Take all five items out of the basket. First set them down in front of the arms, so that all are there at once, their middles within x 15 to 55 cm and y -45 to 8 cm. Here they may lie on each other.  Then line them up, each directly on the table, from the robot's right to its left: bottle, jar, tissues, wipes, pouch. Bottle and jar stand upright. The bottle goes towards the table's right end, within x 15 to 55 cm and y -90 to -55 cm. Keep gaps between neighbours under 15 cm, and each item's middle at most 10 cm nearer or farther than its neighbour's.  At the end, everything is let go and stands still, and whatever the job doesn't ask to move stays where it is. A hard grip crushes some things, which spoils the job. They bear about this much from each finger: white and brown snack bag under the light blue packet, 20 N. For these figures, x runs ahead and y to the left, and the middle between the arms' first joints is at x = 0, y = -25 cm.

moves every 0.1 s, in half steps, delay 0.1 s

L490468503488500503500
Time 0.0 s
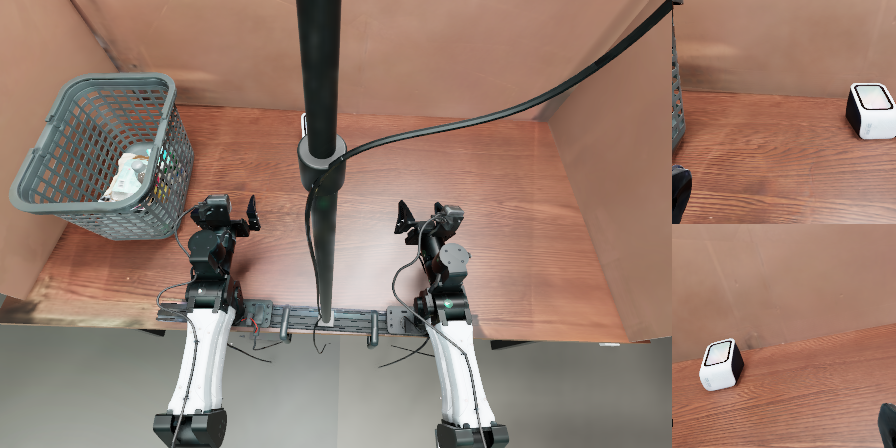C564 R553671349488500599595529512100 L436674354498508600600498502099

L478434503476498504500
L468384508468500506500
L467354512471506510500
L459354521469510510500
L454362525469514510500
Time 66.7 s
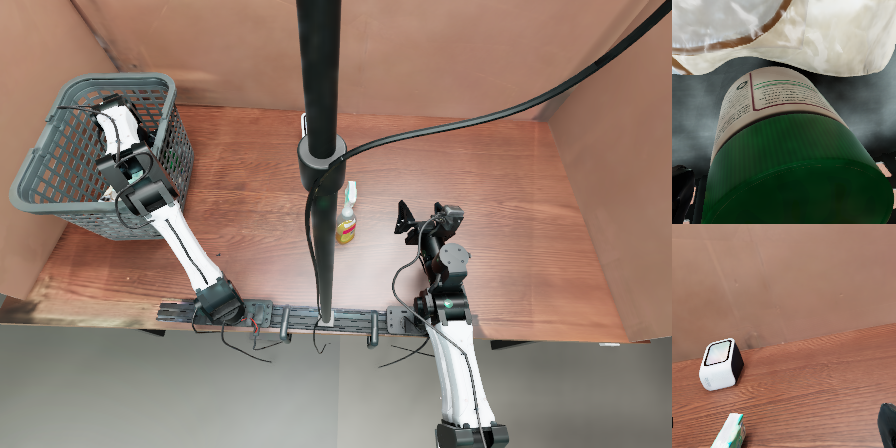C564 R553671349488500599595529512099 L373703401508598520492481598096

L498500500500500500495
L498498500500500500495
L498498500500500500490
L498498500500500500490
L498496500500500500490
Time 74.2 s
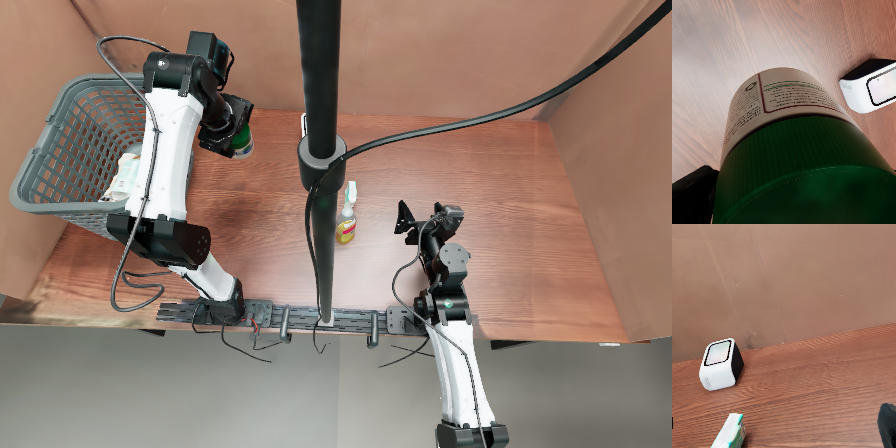C564 R553671349488500599595529512099 L448643374505593536537464586072

L558550522488504501500
L566556524486504501500
L582564525484508501500
L562556524486504501500
L562556522488504501500
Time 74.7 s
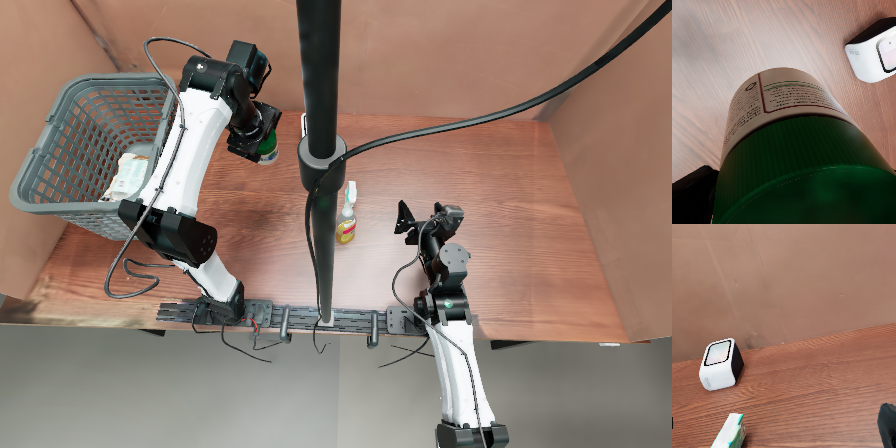C564 R553671349488500599595529512099 L460648375508594532542468585072

L568558522490506501500
L583564519488508501500
L563560518486506503500
L563560518486506503500
L569560520488506501500
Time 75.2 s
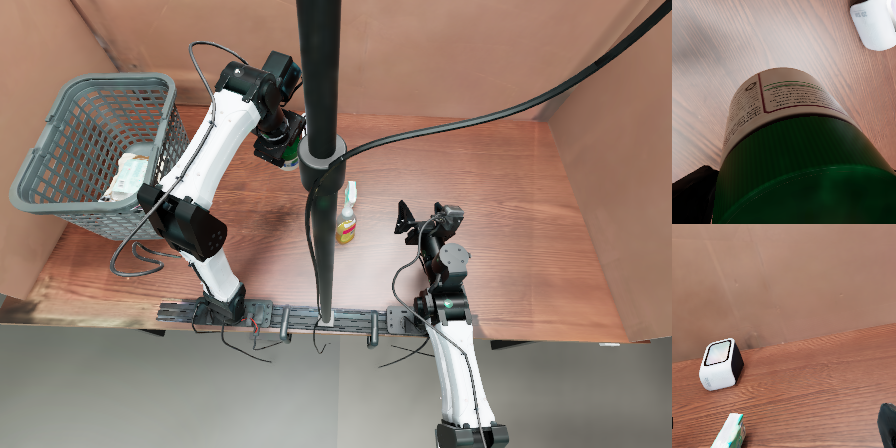C564 R553671349488500599595529512099 L472655375510596527546471584072

L585562518490508501500
L569552518492506501500
L569552518492506501500
L575552517492506499500
L591558518492510499500
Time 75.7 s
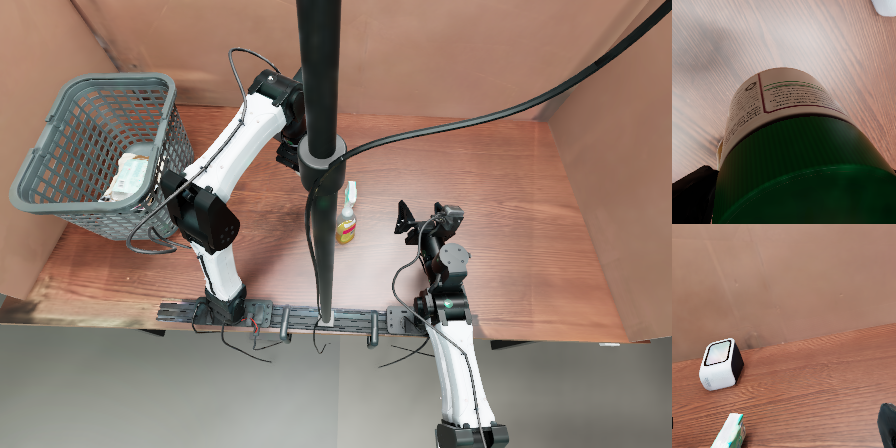C564 R553671349488500599595529512099 L484662375511597522550475583072

L575548517494508498500
L575546517494508498500
L579546517494508496500
L593556516494510496500
L577552511494508496500
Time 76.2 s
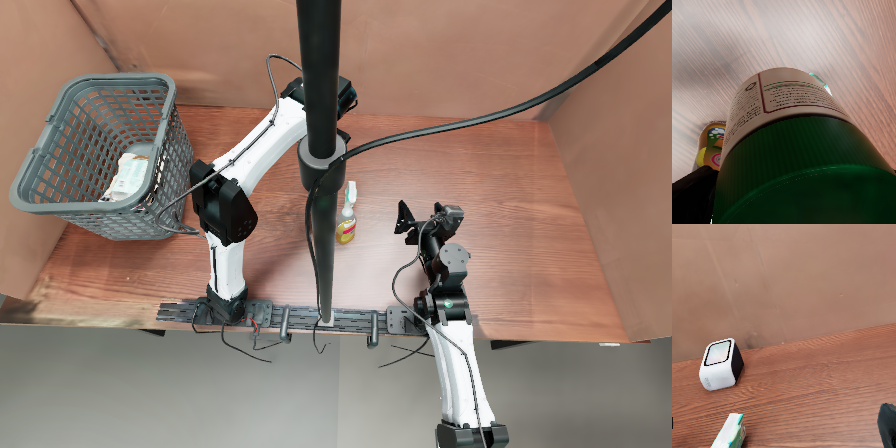C564 R553671349488500599595529512099 L497669376512597519555477580072

L577554509494508496500
L581554511494508496500
L593562512494510494500
L577558507492508497500
L574560505492508497500
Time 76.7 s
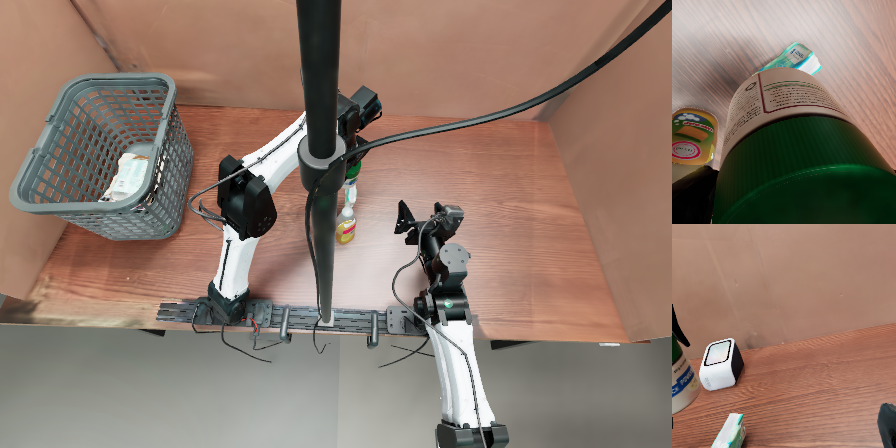C564 R553671349488500599595529512099 L511677377514598517560479577072

L581560507492510497500
L591568506492512497500
L572566501492510499500
L568570498492510499500
L574570501494510496500
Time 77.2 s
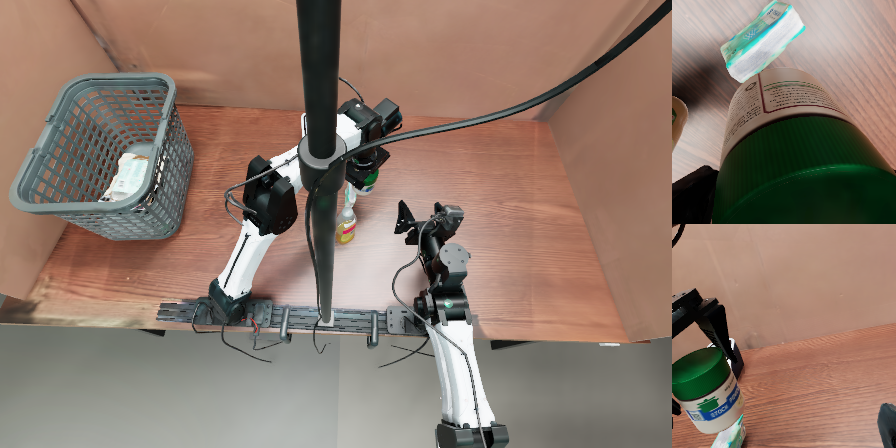C564 R553671349488500599595529512099 L523686377515598513564481574072

L586578504494512494500
L570572499492510497500
L556576496492510497500
L546572499494508496500
L542572499494508496500
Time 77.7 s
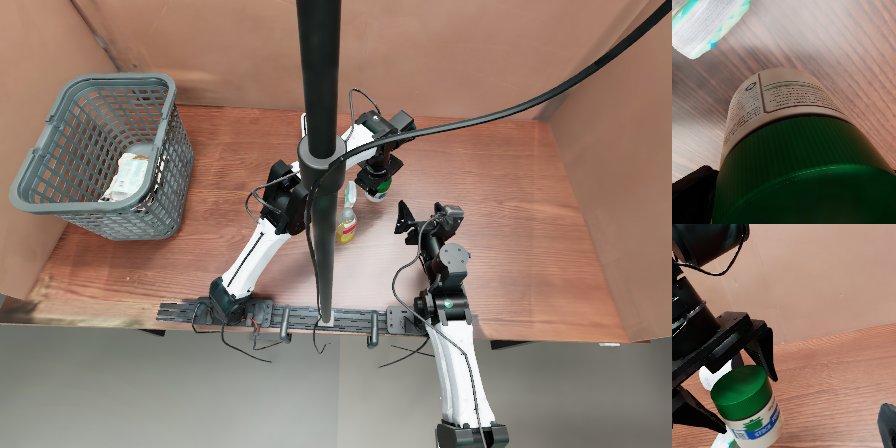C564 R553671349488500599595529512099 L533693378518598512567479571072

L536580494490508501500
L528574492490508503500
L524568492492506501500
L522558495496506498500
L515558491494506500500
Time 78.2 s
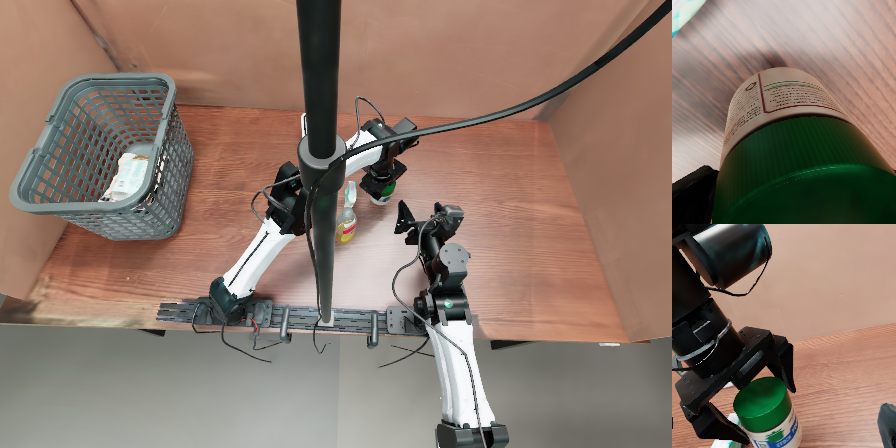C564 R553671349488500599595529512099 L537701379520597512568478570072

L507556486492506505500
L511550489494506500500
L511552489494506500500
L509548489492504503500
L509536489494506500500
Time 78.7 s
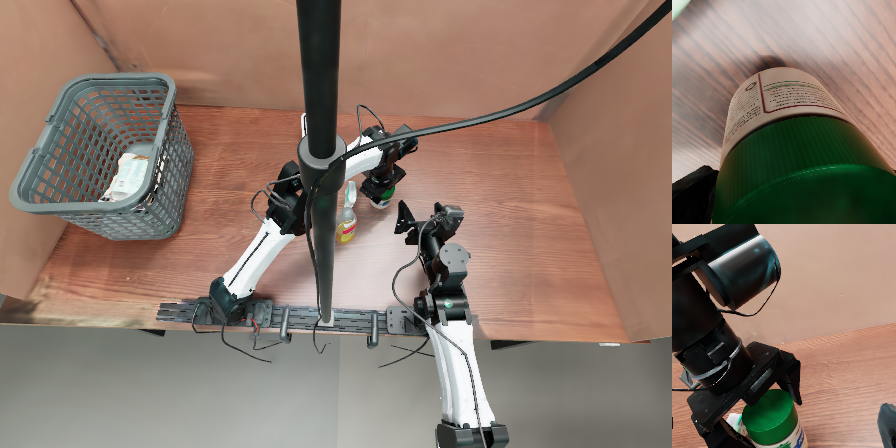C564 R553671349488500599595529512099 L537705378518598510568480570072

L511534491494506500500
L511534491494504500500
L509532491494504500500
L509532491494506500500
L509532489494506500500
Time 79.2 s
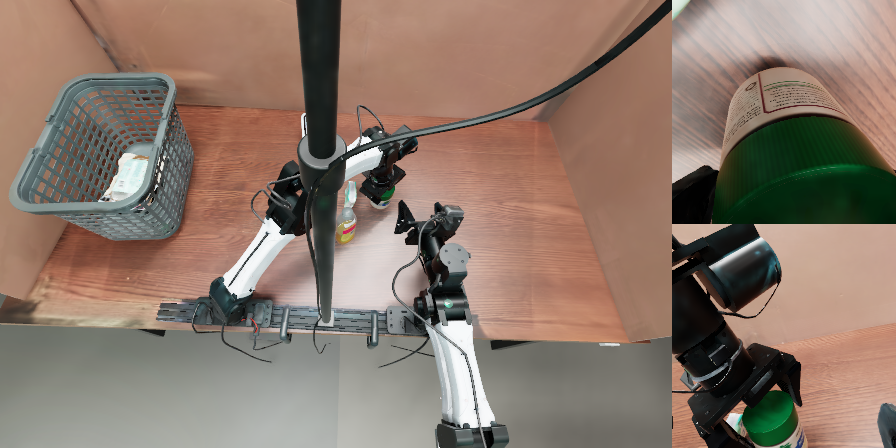C564 R553671349488500599595529512099 L537706378519598510568479570072

L509532491494504500500
L505532492494504502500
L501526492496504504500
L500512498
hold
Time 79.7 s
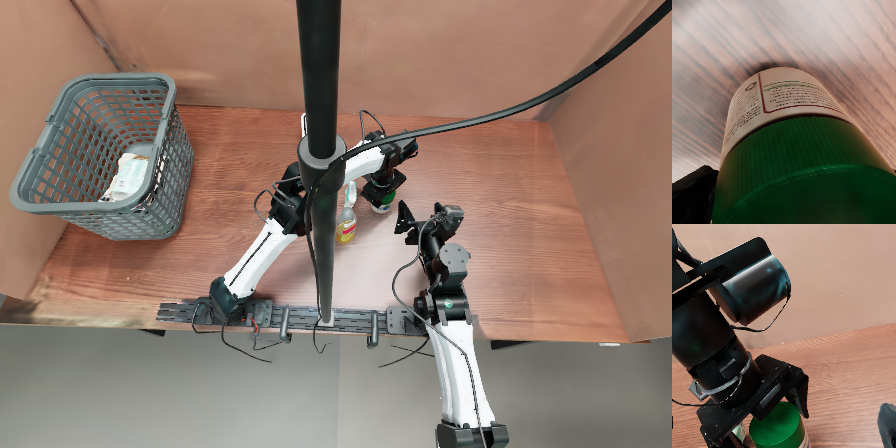C564 R553671349488500599595529512099 L538710377518598507570482569072

hold
L500496502
hold
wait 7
L502498500500498498528
L502496500500498498528
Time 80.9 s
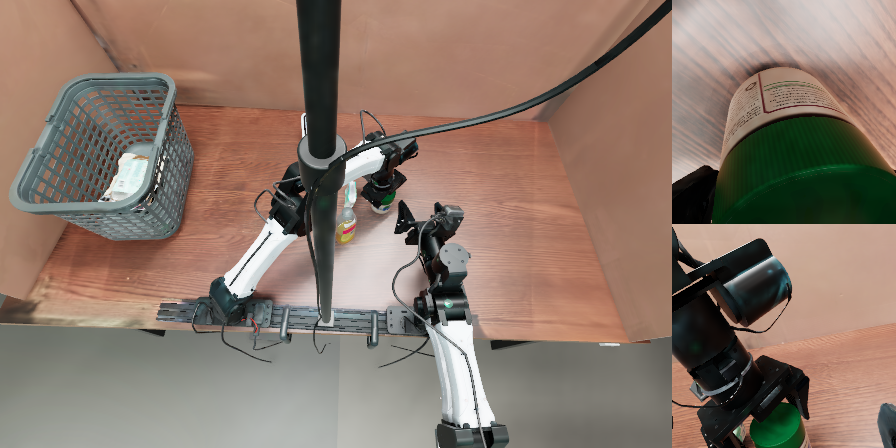C564 R553671349488500599595529512099 L538710377518598507570482569078

L500498500500498498516
hold
hold
hold
L488464497
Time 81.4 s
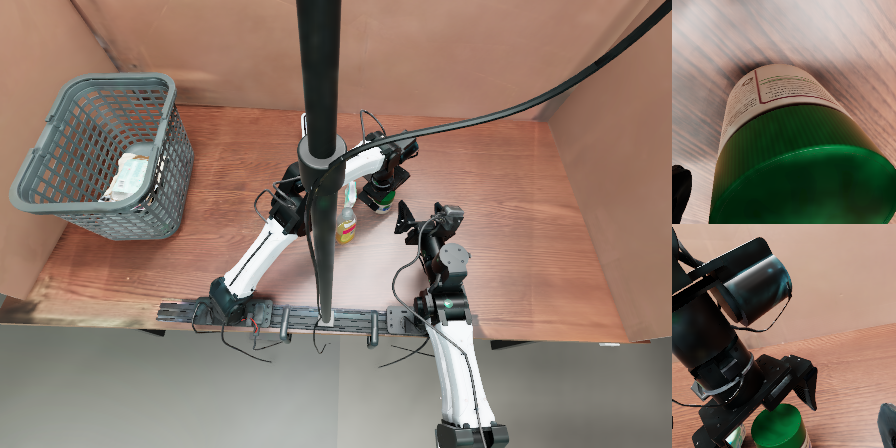C564 R553671349488500599595529512099 L539710377519598508570481569099

L480426493500500502500
L452392509504502504500
L438362534512506497500
L413360544516510499500
L389372553516510501500
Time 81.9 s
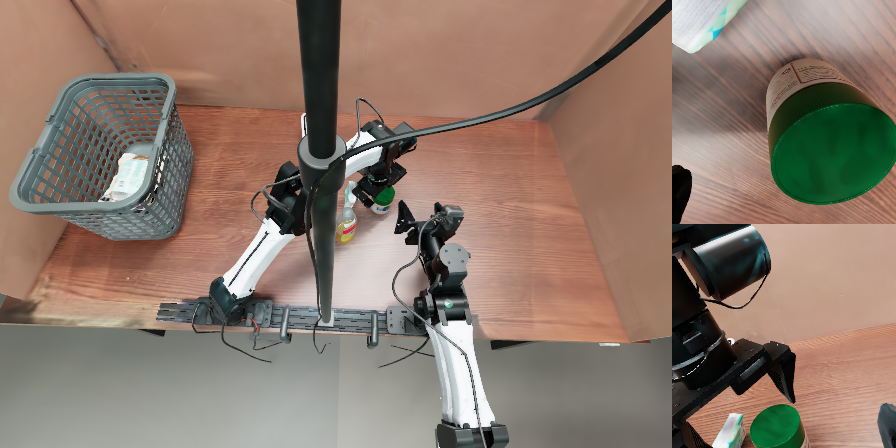C564 R553671349488500599595529512099 L531699375514599504572487568099

L393400545514510503500
L404424532512512505500
L409444520511514509500
L429464513507512512500
L423466513507510512500
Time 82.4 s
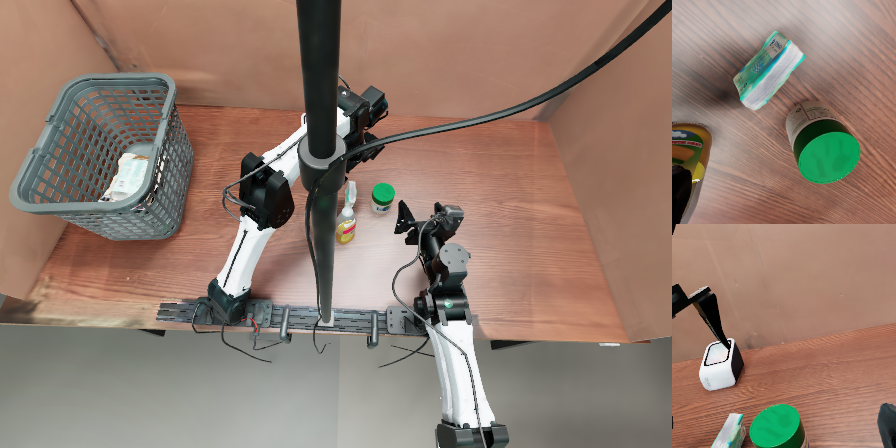C564 R553671349488500599595529512099 L514681381515598510575483564099

L415462514507510510500
L403454514509508509500
L419458513509508509500
L420462507509508509500
L416468505507510512500
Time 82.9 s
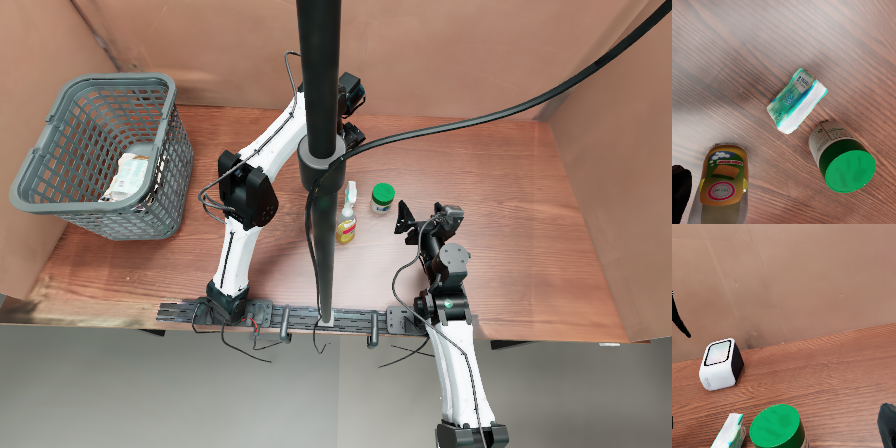C564 R553671349488500599595529512099 L501675383512599512577483561099

L400464507507510512500
L416466507507508512500
L416466505507508512500
L416470503507510512500
L402468504507510512500
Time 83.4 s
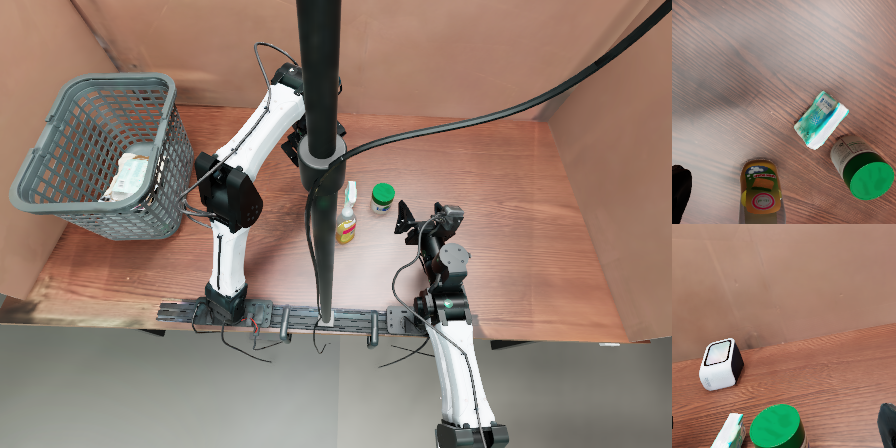C564 R553671349488500599595529512099 L488669385509598515580484558099

L416470503507508510500
L418470499507510512500
L414472498505510512500
L402470498507510512500
L418474499507508512500
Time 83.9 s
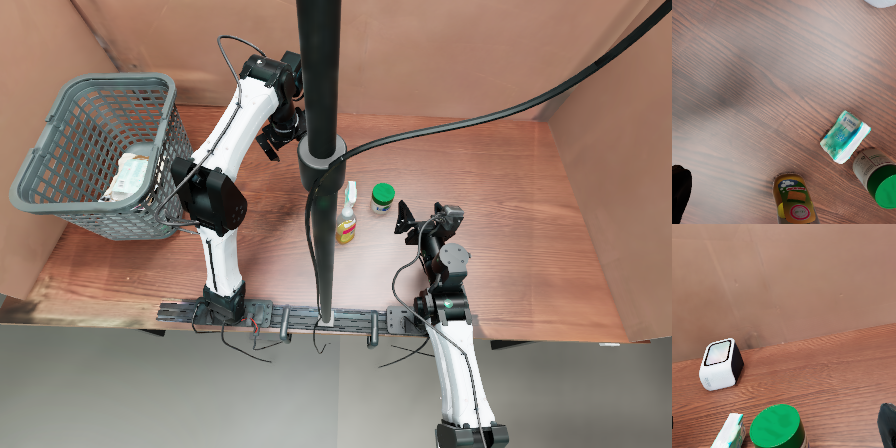C564 R553671349488500599595529512099 L471663385506598518582485554099

L420472497507510512500
L416474497505510512500
L402472496505510512500
L420476495505508512500
L423474493505510512500
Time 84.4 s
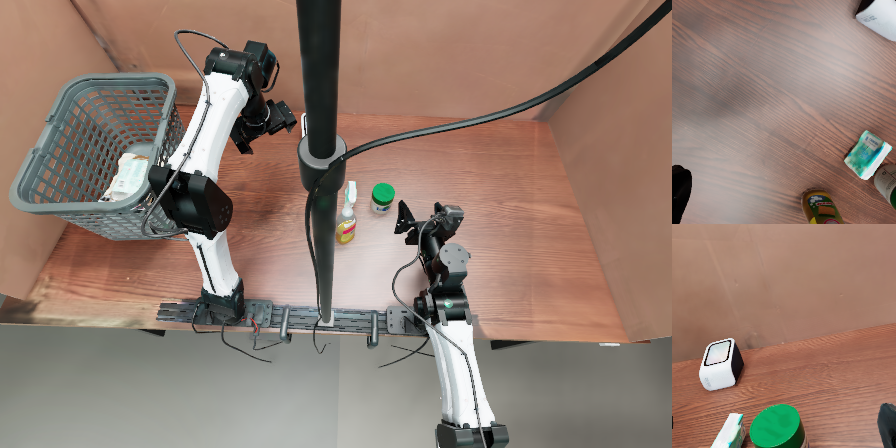C564 R553671349488500599595529512099 L457659386504597522584485552099

L417476491505512512500
L401472494507510512500
L421474493505510510500
L425476491505512510500
L423474493507512510500
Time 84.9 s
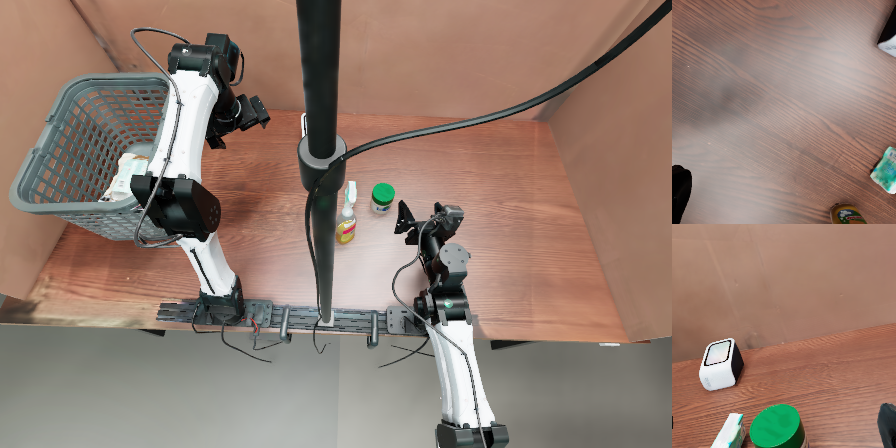C564 R553671349488500599595529512099 L442655386500597525586487549099

L410466496509512507500
L429466495508512505500
L432466496511512507500
L429466495510514505500
L416462495511512507500
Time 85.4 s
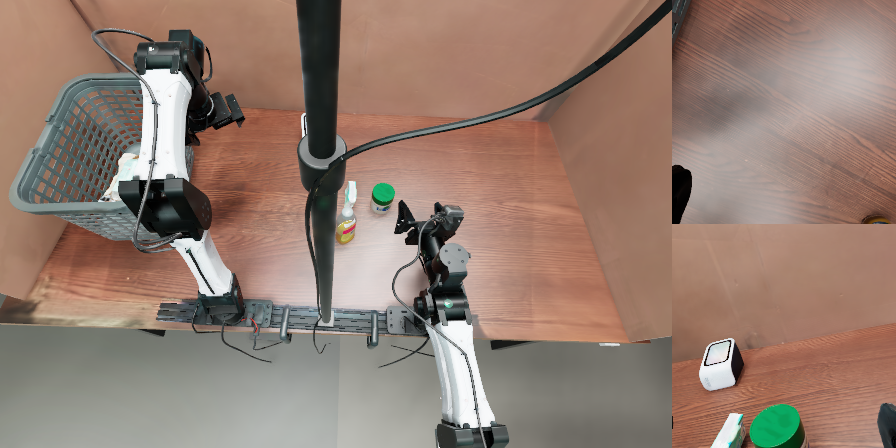C564 R553671349488500599595529512099 L426652386497596527589490545099

L434464496510512505500
L436472496508514505500
L430480497506514506500
L414482498508514505500
L434490500504514504500
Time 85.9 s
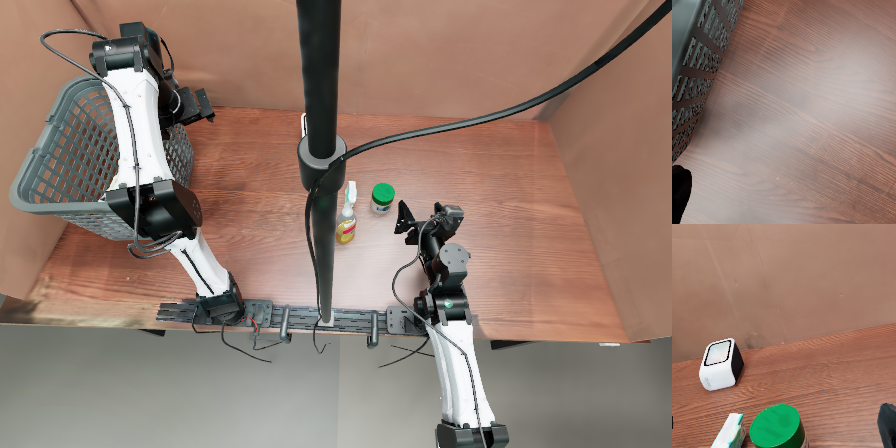C564 R553671349488500599595529512099 L410646385494594535590491542099

L434498504502516504500
L428500507504516504500
L412500504504514504500
L432500502504512504500
L434504504504516504500
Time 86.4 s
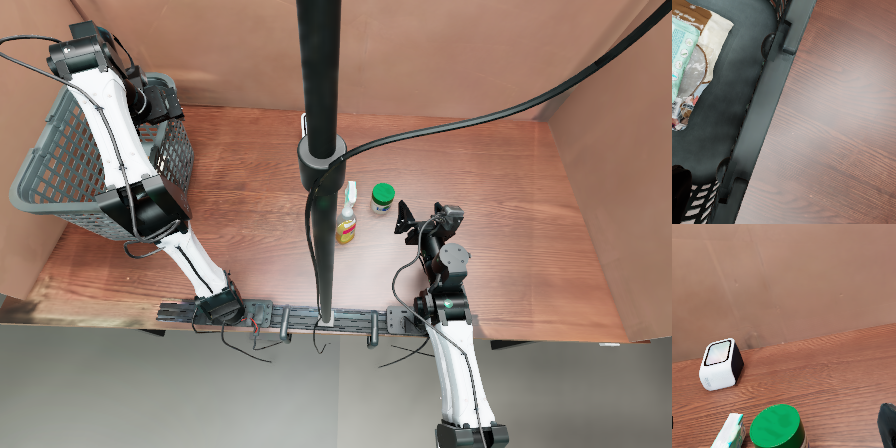C564 R553671349488500599595529512099 L395645384492592538592492538099

L430508505504516504500
L412510506506516504500
L432512504504514504500
L434520506502516504500
L432524508504518504500
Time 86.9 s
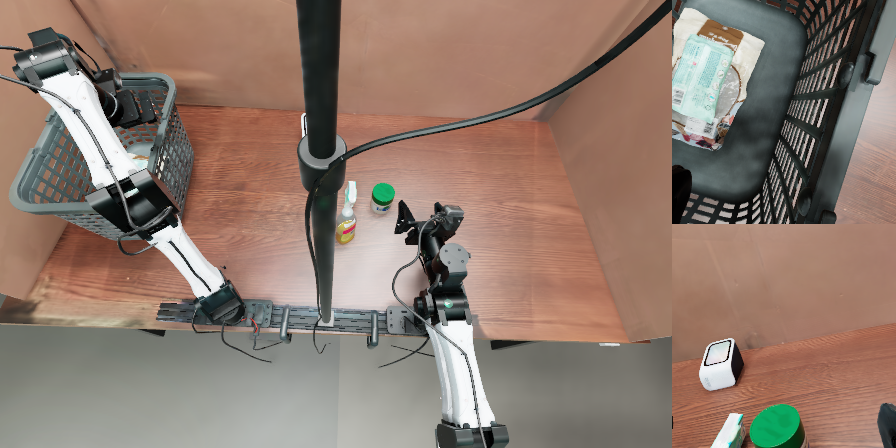C564 R553671349488500599595529512099 L382646384492591540594494533099

L416534509504518506500
L432530508502516504500
L443540510500516504500
L445548514500518504500
L435562512498518504500
